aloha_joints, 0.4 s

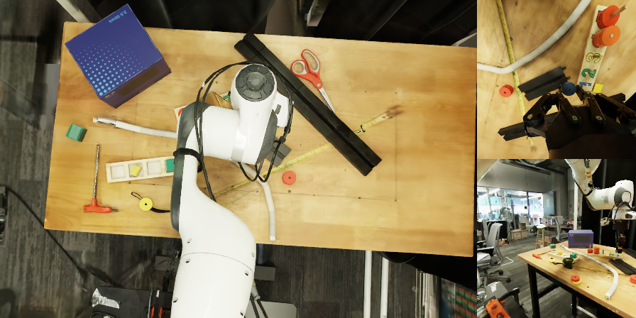R joints -5 42 0 -82 0 125 54, 725 -58 69, 1 1 -100, 86 52 1, 35. Camera 547 -51 1023, 6 1 -100, 12 -99 0
[-0.086, 0.725, 0.007, -1.438, -0.003, 2.173, 0.937, 0.42]

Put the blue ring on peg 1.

[-0.049, 0.902, -0.004, -1.147, -0.004, 2.050, 1.067, 0.01]
